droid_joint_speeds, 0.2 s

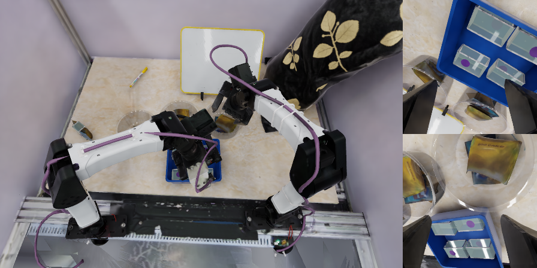R joints 20 91 75 -45 1 47, 347 -157 158, 46 16 -87, -38 -86 -35, 86. L joints -62 102 90 -61 12 97, 187 -55 155, -7 -35 -94, -33 89 -31, 83. Camera -123 -47 864, 49 -2 -87, -5 -100 0

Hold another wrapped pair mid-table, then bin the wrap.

[-0.20, -0.22, -0.25, 0.00, 0.07, -0.14, 0.00, 0.05, -0.19, -0.20, 0.24, 0.05, -0.22, 0.04]
